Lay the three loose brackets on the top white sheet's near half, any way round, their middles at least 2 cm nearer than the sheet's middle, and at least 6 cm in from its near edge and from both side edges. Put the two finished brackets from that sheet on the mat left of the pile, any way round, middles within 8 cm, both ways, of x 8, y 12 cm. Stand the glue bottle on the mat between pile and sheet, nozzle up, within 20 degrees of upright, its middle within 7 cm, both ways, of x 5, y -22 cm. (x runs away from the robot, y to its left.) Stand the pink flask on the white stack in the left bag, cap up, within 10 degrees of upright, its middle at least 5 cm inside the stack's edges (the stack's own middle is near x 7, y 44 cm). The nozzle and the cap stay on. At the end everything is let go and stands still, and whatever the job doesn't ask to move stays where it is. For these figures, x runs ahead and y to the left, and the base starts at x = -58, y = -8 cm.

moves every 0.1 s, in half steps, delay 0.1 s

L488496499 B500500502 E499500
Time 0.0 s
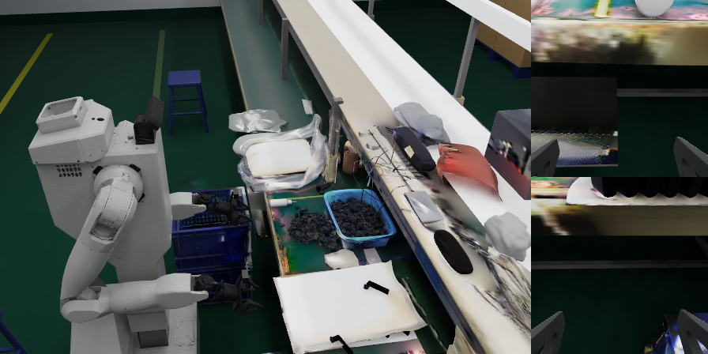C534 R498847560592538510511498401089e340835547 L484847683592537509511498401089e326834659 E500542

R499498492 L472496495
R499498494 L447484490
L425482489
L433488490e431460504
R500500496 L451498492e448470510
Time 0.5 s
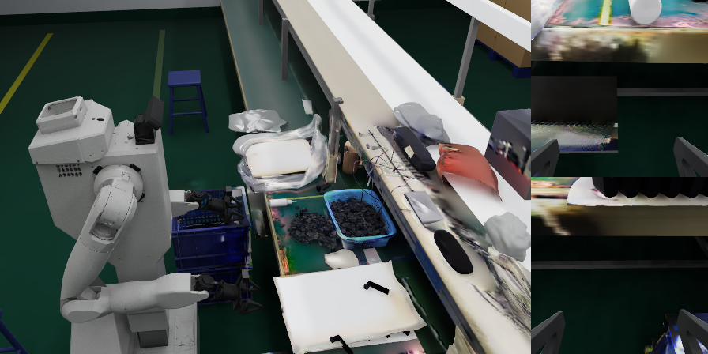C534 R498847560592538510511498401089e340835547 L475842682593536509511498401089e319831658 E500542

L474502495
L488504497
L494504497
L496504498
L498504498
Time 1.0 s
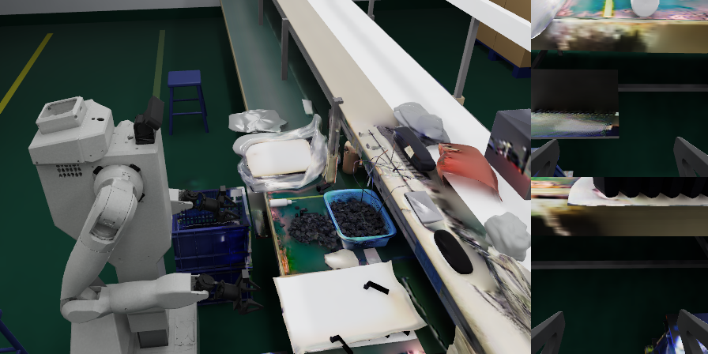C534 R498847560592538510511498401089e340834547 L471842682592537509511498401089e313827659 E500542

hold
R500486500e500486500 L498488500e498486500
R500472500e500472500 L498474500e498472500
R500460500e500460500 L498462500e500460500
R500454500e500454500 L500456500e500454500
R500454500e500454500 L500456500e500454500
R500454500e500454500 L500454498e500454500
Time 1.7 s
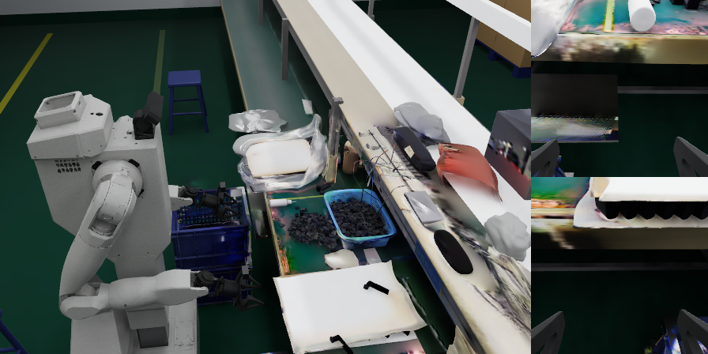C534 R498842560592539510511498401089e340829547 L471836682592537509511497401089e313822659 E500542

R500454500e500454500 L500456500e500454500
R500454500e500454500 L500454500e500454500
R500454500e500454500 L500454500e500454500
R500454500e500454500 L500456500e500454500
R500454500e500454500 L500454500e500454500
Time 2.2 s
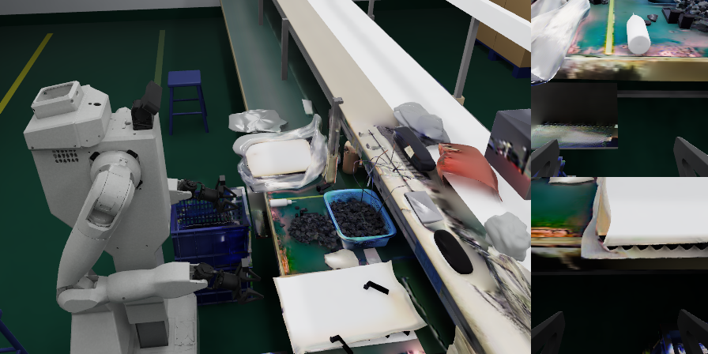C534 R498833560592539510511498401089e340820547 L471828682592537509511497401089e313813659 E500542

R500454500e500454500 L500454500e500454500
R500454500e500454500 L500456500e500454500
R500454500e500454500 L500454500e500454500
R500454500e500454500 L500454500e500454500
R500454500e500454500 L500454500e500454500
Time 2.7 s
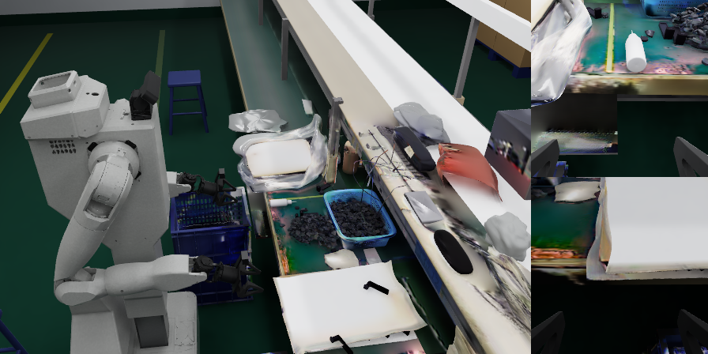C534 R498824560592539510511498401089e340811547 L471819682592537509511497401089e313804659 E500542

R500454500e500454500 L500454500e500454500
R500454500e500454500 L500454500e500454500
R500456500e500454500 L500454498e500454500
R500454500e500454500 L500454500e500454500
R500454500e500454500 L500454500e500454500
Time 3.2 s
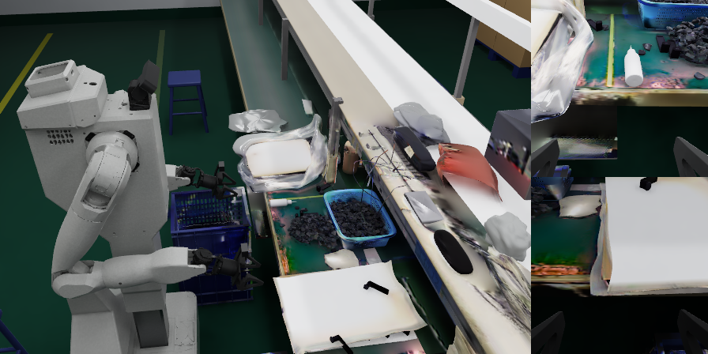C534 R498816560592539510511498401089e340803547 L471810682592537509511497401089e313795659 E500542

R500454500e500454500 L500454500e500454500
R500454500e500454500 L500454500e500454500
R500454500e500454500 L500454500e500454498
R500454500e500454500 L500454500e500454500
R500454500e500454500 L500454500e500454500
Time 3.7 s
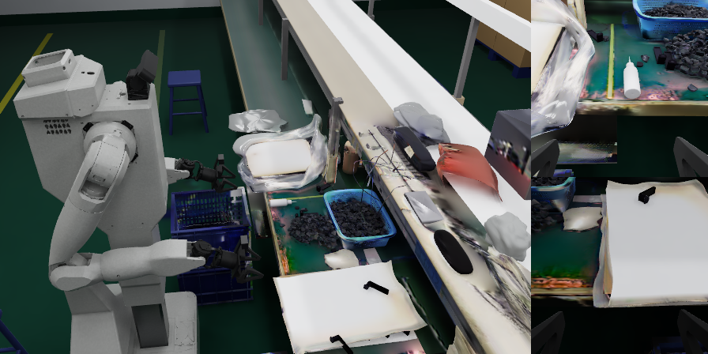C534 R498807560592539510511498401089e340794547 L471801682592537509511497401089e313787659 E500542

R500454500e500454500 L500454500e500454500
R500454500e500454500 L500454500e500454500
R500454500e500454500 L500454500e500454500
R500454500e500454500 L500454500e500454500
R500454500e500454500 L500454500e500454500
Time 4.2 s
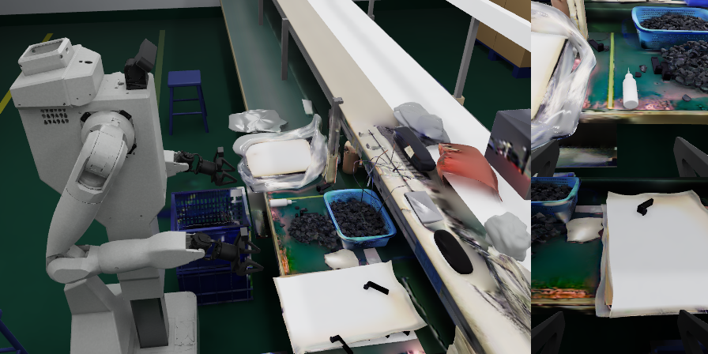C534 R498798560592539510511498401089e340785547 L471793682592537509511497401089e313778659 E500542

R500454500e500454500 L500454500e500454500
R500454500e500454500 L500454500e500454500
R500454500e500454500 L500454500e500454500
R500454500e500454500 L500454500e500454500
R500454500e500454500 L500454500e500454500
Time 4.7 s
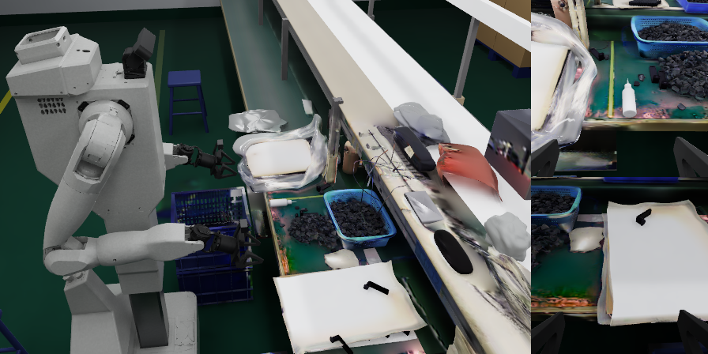C534 R498789560592539510511498401089e340776547 L471784682592537509511497401089e313769659 E500542

R500454500e500454500 L500454500e500454500
R500454500e500454500 L500454500e500454500
R500464500e500464500 L500464500e500464500
R500478500e500478500 L500478500e500478500
R500490500e500488500 L500492500e500488500
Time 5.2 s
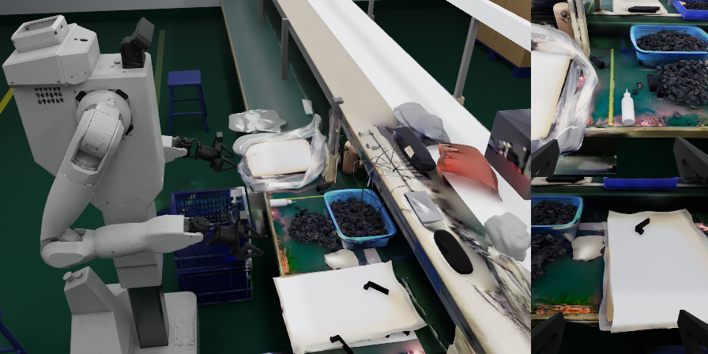C534 R498781561592538510511498401089e340769547 L471776682592537509511497401089e313762659 E500542

Re500490500 Le500490500
Re500492500 Le500492500
Re500492500 Le500492500
hold
hold
L500496500
hold
L500496500
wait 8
B505501501
B510501503
B514502504
B518503504
B520504504
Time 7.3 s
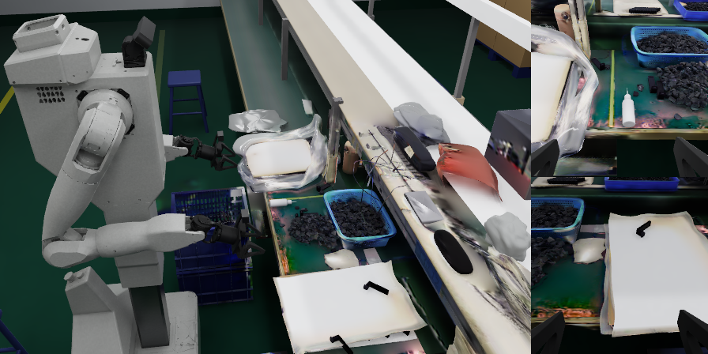C534 R500780561592538510512498401089e342768547 L472775682592537510512497401089e314761659 E500542

B520504504
B520504505
B520504505
B520504505
B520504505
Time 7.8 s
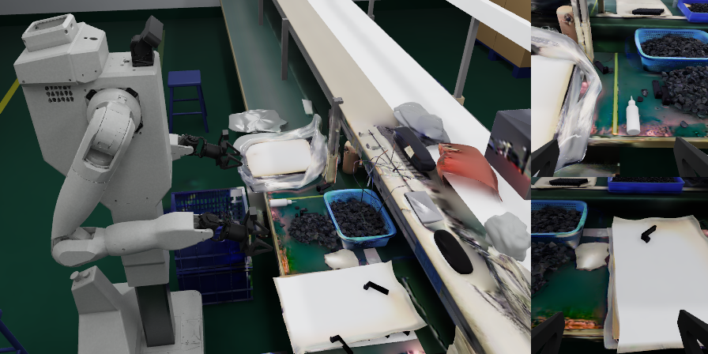C534 R506780565592538511513498401089e349768549 L477775685592537511513497401089e320761660 E500542

B520504504
B520504504
B520504505
B520504505
B520504505
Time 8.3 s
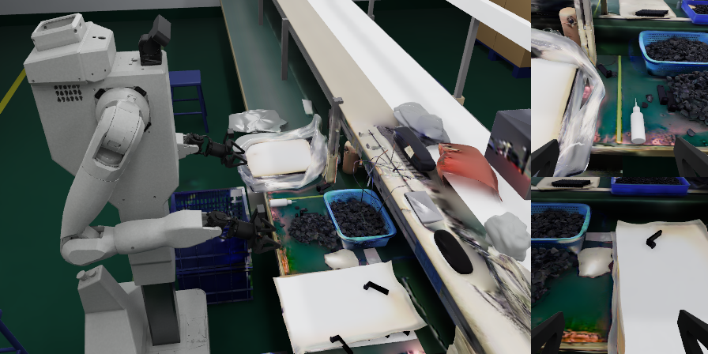C534 R513780568592538513514498401089e355768550 L482775688592537512514497401089e325761661 E500542

B520504505
B520504504
B520505504
B520505504
B520505505
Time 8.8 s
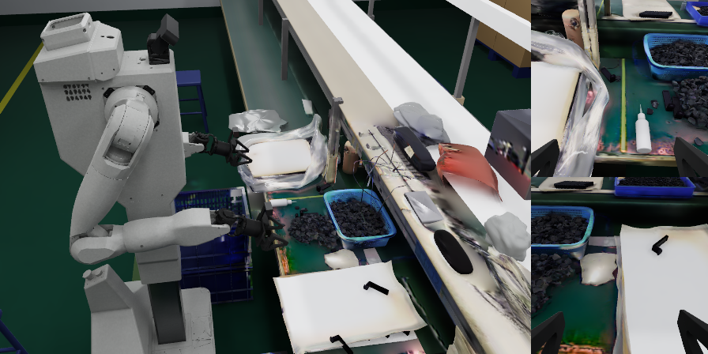C534 R519780571591538514515498401089e362768551 L487775691592537513515497401089e330761662 E500542

B520504505
B521504505
B521504505
B520504505
B520504504
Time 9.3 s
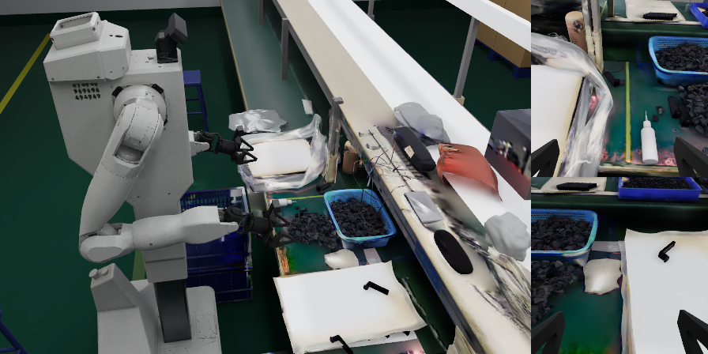C534 R526780575591538515517498401089e369768553 L492775695592537514517497401089e336761664 E500542

B520504504
B520504504
B520504505
B520504505
B520504505
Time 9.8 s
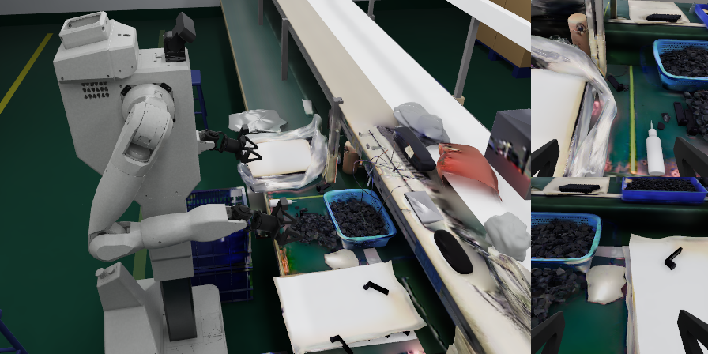C534 R532780579591538516518498402089e375768555 L496775698592537515518497402089e340761665 E500542

B520504505
B520504504
B520504504
L500496500 B520504505
B520504505
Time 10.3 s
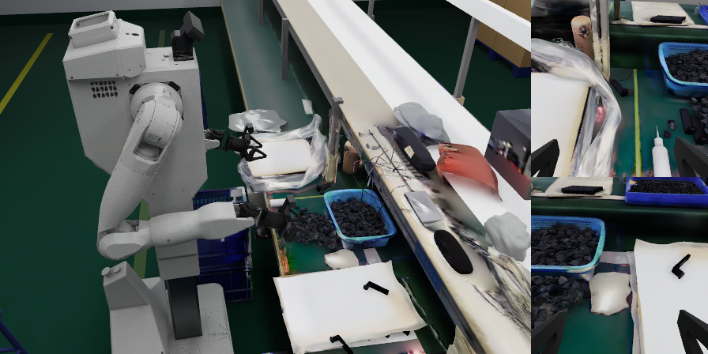C534 R538780583591538517519498402089e382768557 L501775701591537517519497402089e346761666 E500542

B520504505
B520504504
B521504504
B521504505
B521504505
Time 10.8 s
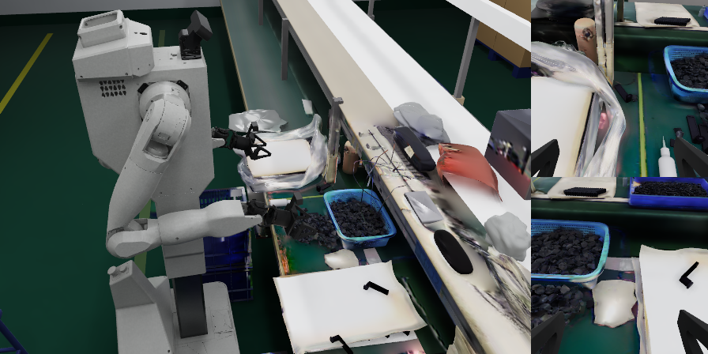C534 R544780586591538518520498402089e388768559 L506775704591537518520497402089e351761668 E500542

B520504505
B520504505
B520504504
B520504504
B520504504
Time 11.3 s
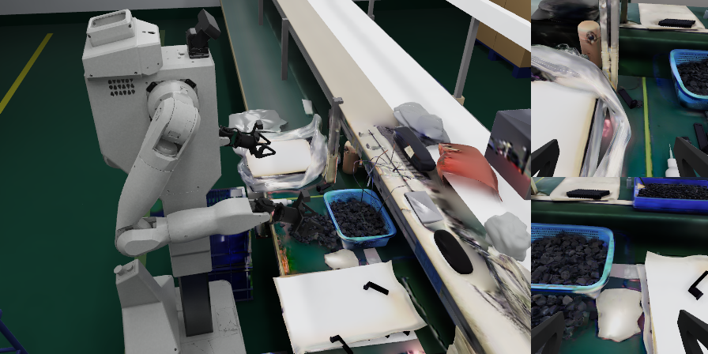C534 R550780590590538519522498402089e394769560 L510775708591537519521497402089e356761669 E500542

B520504504
B515503503
B510502502
B506502501
hold
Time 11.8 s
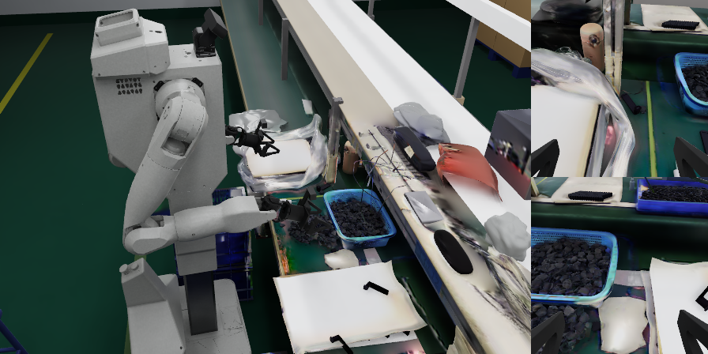C534 R555780593590538520522498403089e399769562 L514775710591537519522497402089e360761670 E500543

hold
hold
hold
E475610
E475610
E487566
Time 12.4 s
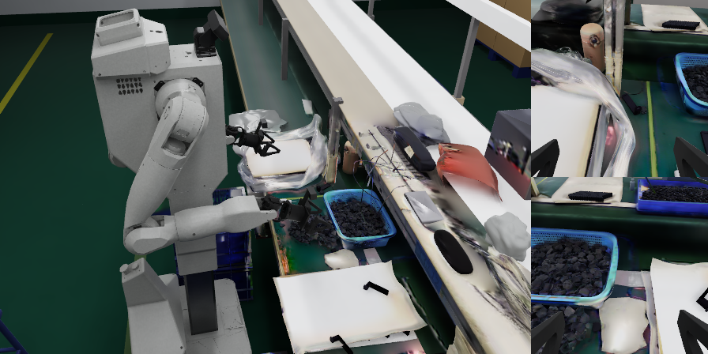C534 R555780593590538520522498403089e400769562 L514775710591537519522497402089e360761671 E497552

E500513
hold
hold
L507498511500502502500
L513500522500506502500
L531502551501512506500
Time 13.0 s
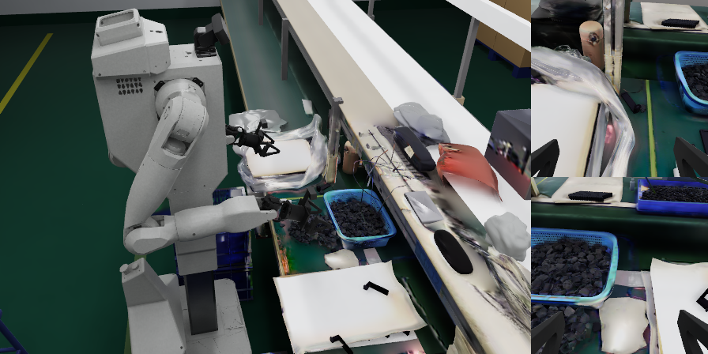C534 R555780593590538520522498403089e400769562 L514776711591538518521497402089e361762673 E495564

L546502575505518511500
L567502598507522511500
L577500610507526511500
L587506611504528513500
L595508612504528513500e605494670
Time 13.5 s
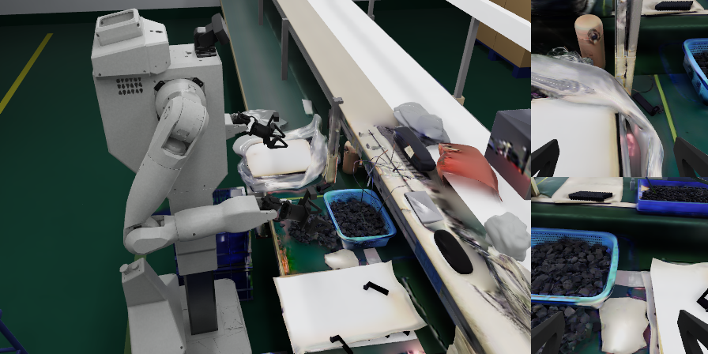C534 R555780593590538520522498403089e400769562 L526779729588546503504499400089e375767697 E495564

L609512614506528513500e619482670
L621512618506528515500e634470668
L633514614506528515500e649460659
L645516616504530513500e665450649
L648516610505528511500e670448629
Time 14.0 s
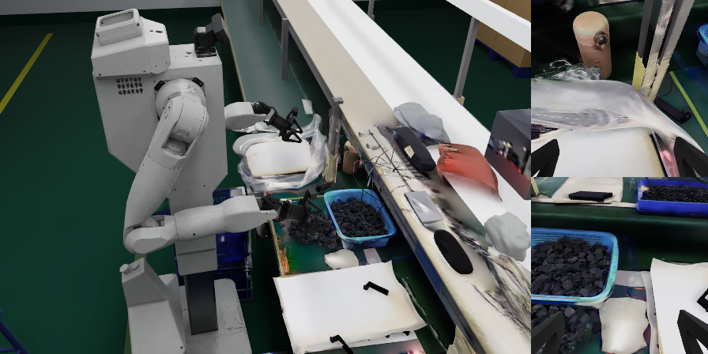C534 R555780593590538520522498403089e400769562 L545784747583555488486500401089e395765726 E495564

L649514604505526511500e674444612
L630508593505520509500e653448590
L612502581505516507500e633454571
L583496566505512505500e600462553
L555490550504506503500e566470536
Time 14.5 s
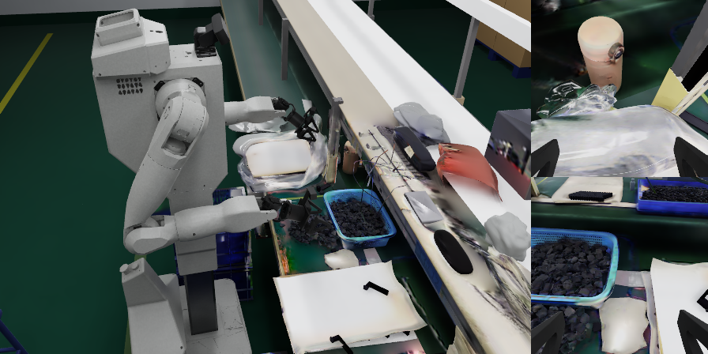C534 R555780593590538520522498403089e400769562 L564789757578559478473499404089e416761739 E495564

L528486532e534482519
L508488511
hold
hold
hold
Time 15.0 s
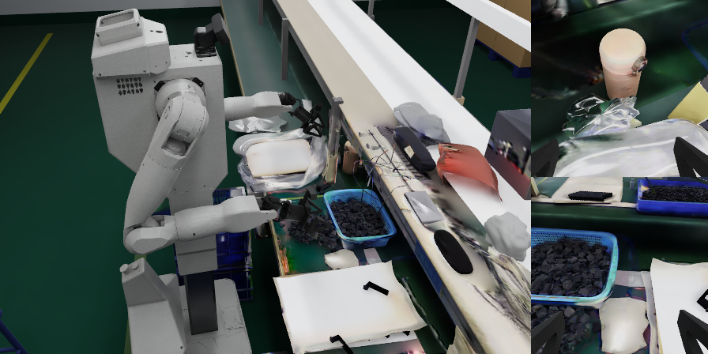C534 R555780593590538520522498403089e400769562 L570787763577560478472501404089e423757744 E495564

hold
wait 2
L508500497
L517506492
L542518486502502500500
L564522479
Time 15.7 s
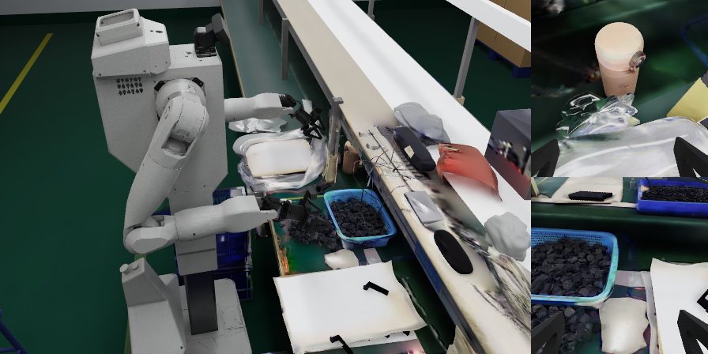C534 R555780593590538520522498403089e400769562 L571790762576561477471501404089e426758743 E495564

L589528472
L604532468498502498500
L608536467
L606536469
L588526478
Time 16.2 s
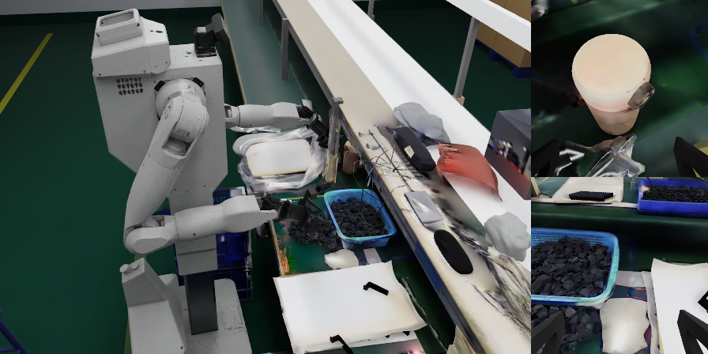C534 R555780594590538520523498403089e400769562 L591802755576561476469501405089e445758736 E495564

L569518482
L546508490
L529504498
L514500502500500500460
L506498503500500500460
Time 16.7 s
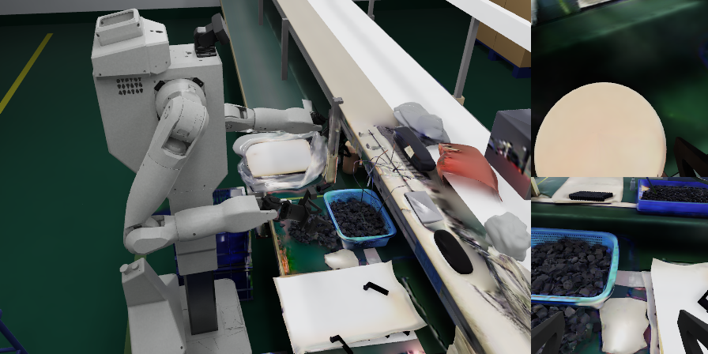C534 R555780593590538520523498403089e400769562 L604806750576560476469501405082e460756730 E495564

L500496502500500500460
L500496502500500500460
L500496502500500500460
L500494502500500500460
L500494500
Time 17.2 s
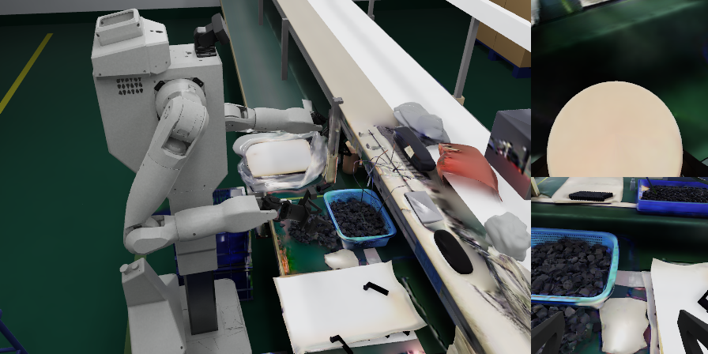C534 R555780593590538520523498403089e400769562 L604806751576560476469501405071e460756730 E495564

L500496500
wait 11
L502488498499500494490
L504478499496500487490
L506454499490500470490
L510428499486498456490
L500410502482498443490
L491394505479498436490
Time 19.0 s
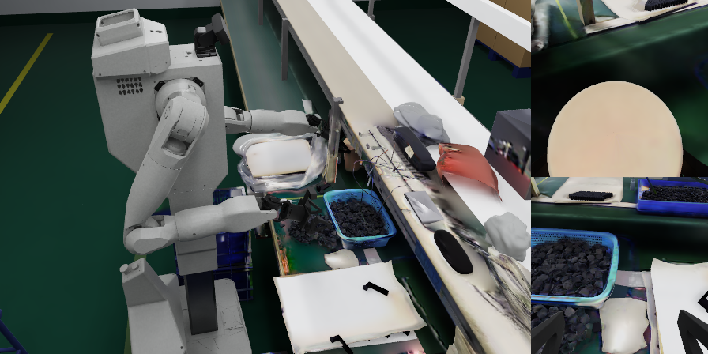C534 R555780593590538520523498403089e400769562 L603800751587541472469501405071e455759729 E495564

L465406517482496443490
L443426528487494452490
L431440531490496460490
L426444534489496466490
L423440533492494473490
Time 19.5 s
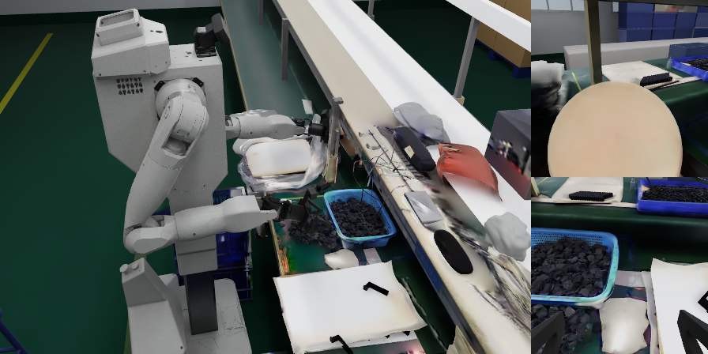C534 R555780593590538520523498403089e400769562 L592784756596499471471500404071e443765725 E495564

L419434533493494477490
L409430531498494486490
L402432533501494494490
L398430532502494498490
L396432532502494500490
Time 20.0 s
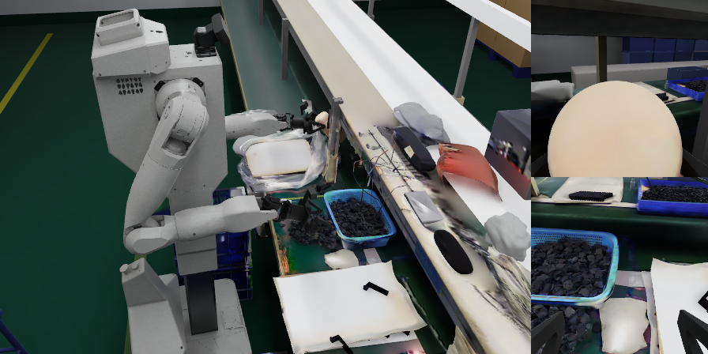C534 R555780593590538520523498403089e400769562 L570772762596488474474499404071e423768725 E495564

L402446524503494508490
L434464511503496507490
L434468509505496509490
L454470508503496507490
L443486502505494519490
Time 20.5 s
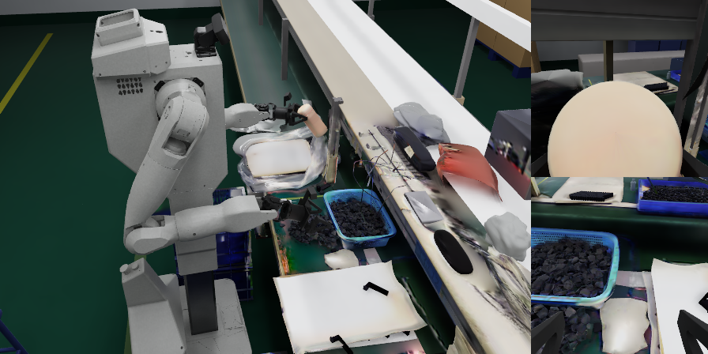C534 R555780594590538520523498403089e400769562 L550766766597498477477499403071e401766728 E495564

L455500502505494521490
L440504495508496527490
L452506497507496523490
L447522490511494536490
L440544485513490552490
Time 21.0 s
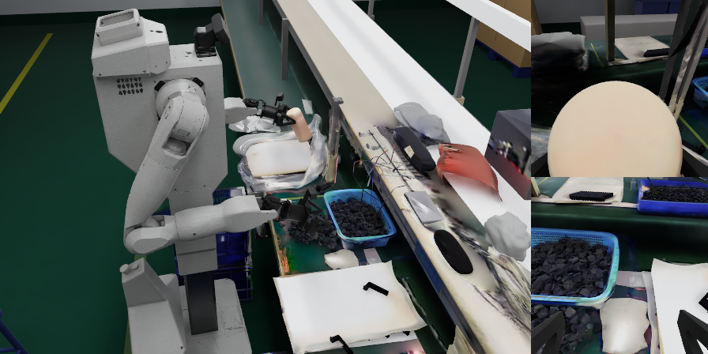C534 R555780594590538520523498403089e400769562 L537772765596523482482497402071e386760730 E495564

L434562478514494557490
L440572481513494550490
L465566493508496529490e485488504
L488550496505498511490
L503526505
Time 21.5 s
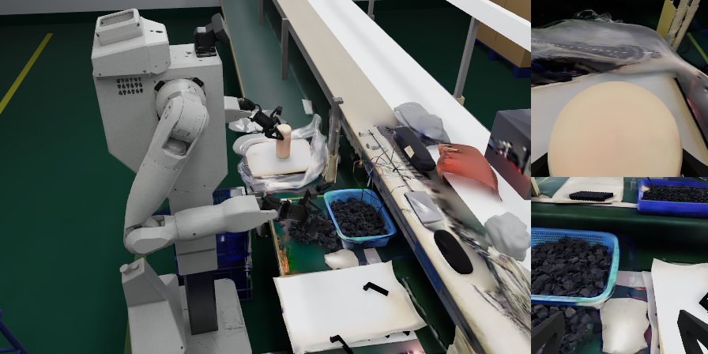C534 R555780594590538520523498403089e400769562 L523792760578561490488499401071e377754734 E495564

L507512507
L507502509
L505500507
L503498507502498498520
L503498507502498498520
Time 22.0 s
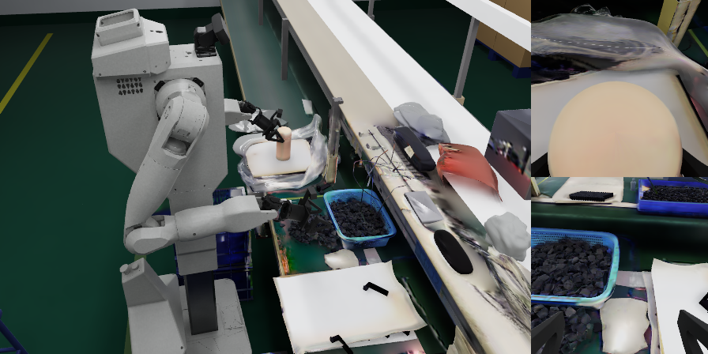C534 R555780594590538520523498403089e400769562 L524794760579560490487500401071e377755734 E495564

L503498507502498498518
L501498506
L499498504
L500496502
L500496502
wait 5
R499500506496494499500 L492492501
R499502510492490499500 L486486502
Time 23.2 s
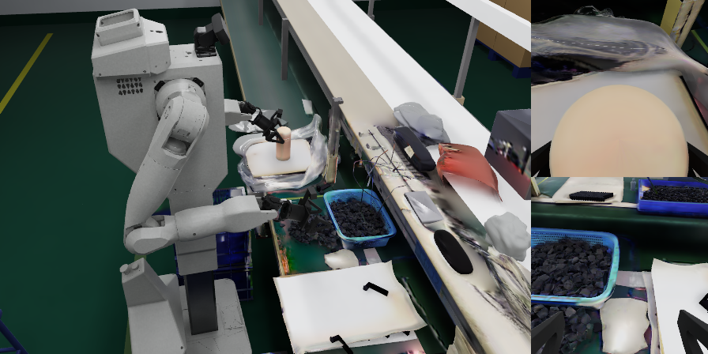C534 R555780594590538521523498403089e400768561 L524794761580560491488501401088e377755733 E495564

R495510521484476498494 L467472503
R493514535476464497494 L451462503
R492518539472458496490 L429450502
R497512524478470497493 L450470497
R501508524479470495500 L444466496
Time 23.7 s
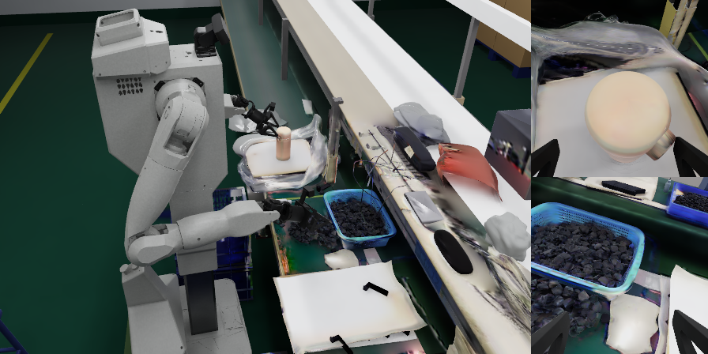C534 R553784600584542535545483412079e405767546 L515785764580559492489502401088e369751733 E495564

R499504524482476495500 L465478493
R495510536480468497493 L460468500
R497508522482474497493 L475486494
R503508523477468495500 L466472499
R501506518482476495500 L476482497
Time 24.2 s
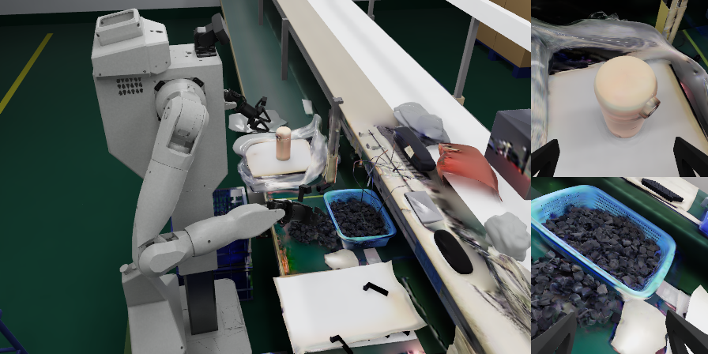C534 R552788608575546548564469430070e415764531 L506779765580560492489502401088e361747731 E495564

R497512536476464497493 L480484495
R494514542472456496493 L483488493e491502480
R497512532477464495495 L486490496e497506479
R508506525473464492493 L494494497
R505512535467456491493 L499498496
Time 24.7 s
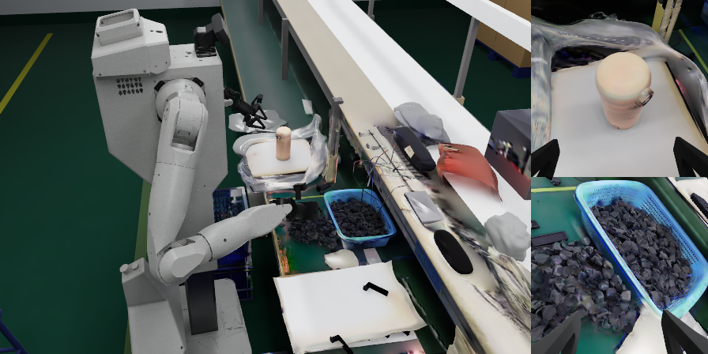C534 R549792616560555558580456459062e431761518 L502777765580559492489501401088e358746728 E495564

R492516553468450495491 L501496496
R511502524477466493494 L500496498
R518500519479470491500 L500496498
R510502518483476493500 L500496498e506508489
R496510530480470497495 Le508510487
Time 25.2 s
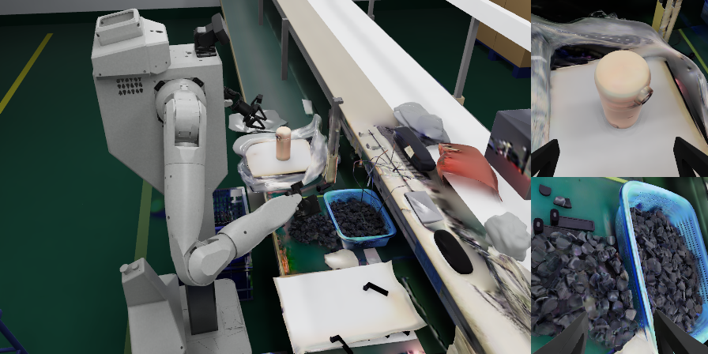C534 R548797625542566562585448498051e451757512 L502777764580560491488501401088e358746728 E495564

R501504520484476496495 L502496498
R506504529482470495500 L502496500
R507502519484476496500
R508506525479470495500 L500496500
R505502523482474495500
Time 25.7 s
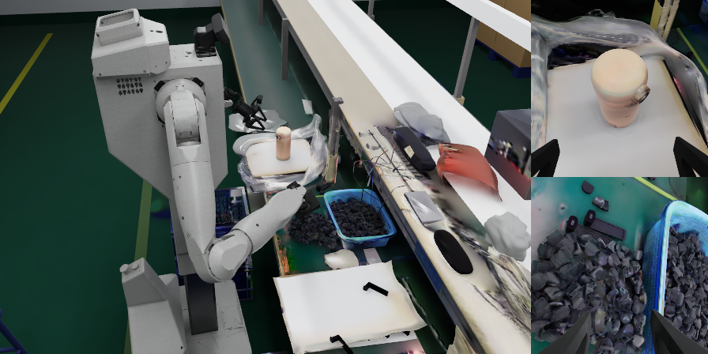C534 R545801632527576559581449528047e465756514 L502777764580560491488501401088e358748726 E495564

R503502533480468495500
R507502525484476496500 L500496502e505508491
R510502532481472493493 Le506508489
R504500527484476496493 L500496500
R499504538482468497500
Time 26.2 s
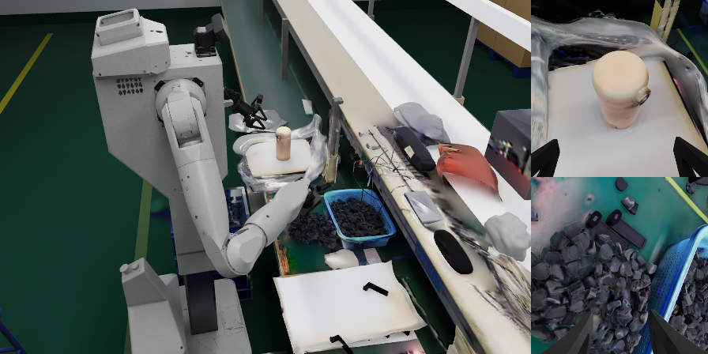C534 R544805637517585550571454554042e476755518 L502777764580560491488501401088e359749725 E495564

R504500527486476496500
R505506535478466495500
R499510546475456494500
R504506541480466495500
R509496550481466493500
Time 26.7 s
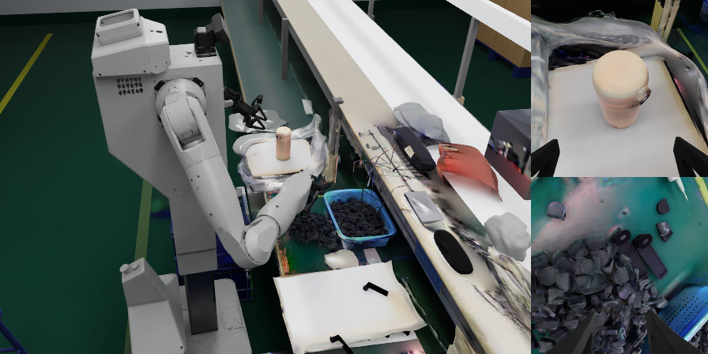C534 R542810644505593537550466580040e488755529 L502777764580560491488501401088e359749725 E495564

R501508549471454494500
R500518555465446493500
R502508569471446494500
R501502565473452494500 Le505506493
R502502555477460495500 Le505506493
